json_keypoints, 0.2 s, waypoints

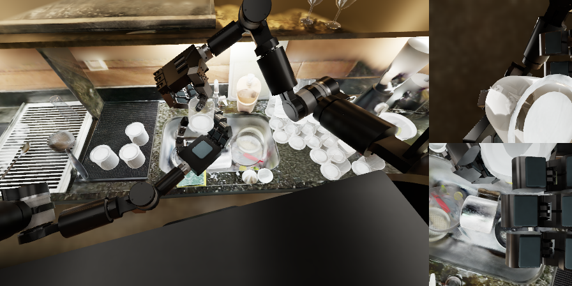R 475 -61 307, -12 -42 -90, -52 -74 42, 0, tips -115 -75 121, -83 -77 106, -55 -88 105, -34 -107 99. L 433 -63 301, 11 3 99, -10 -99 4, 56, tips -109 52 140, -133 141 131, -96 147 133, -66 157 127. Base. Head -14 57. Camera 40 -17 767, 53 -13 -84, -24 -97 0
{"right": {"points": [489.5, -10.3, 415.1, 480.2, -53.6, 303.2, 469.7, -68.5, 311.5], "thumb": [-114.7, -75.5, 121.2], "index": [-82.9, -76.9, 106.5], "middle": [-54.7, -87.8, 105.0], "ring": [-34.3, -107.4, 98.8]}, "left": {"points": [420.2, -66.3, 182.1, 429.7, -100.7, 303.0, 437.2, -24.6, 299.7], "thumb": [-108.8, 52.2, 139.7], "index": [-132.6, 141.1, 131.0], "middle": [-95.8, 146.5, 133.3], "ring": [-65.6, 156.9, 127.0]}, "base": [0.0, 0.0, 0.000], "head": [-0.249, 1.000]}

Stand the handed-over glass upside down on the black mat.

{"right": {"points": [488.4, -7.9, 416.8, 479.2, -51.5, 304.9, 468.8, -66.3, 313.3], "thumb": [-114.6, -75.0, 121.7], "index": [-83.4, -77.5, 106.3], "middle": [-54.6, -87.7, 105.0], "ring": [-34.0, -106.9, 98.5]}, "left": {"points": [419.5, -66.6, 183.8, 428.6, -99.2, 304.8, 436.2, -25.4, 301.3], "thumb": [-109.2, 51.7, 139.9], "index": [-132.4, 140.9, 131.3], "middle": [-95.4, 146.0, 133.4], "ring": [-66.0, 157.4, 127.0]}, "head": [-0.247, 0.998]}
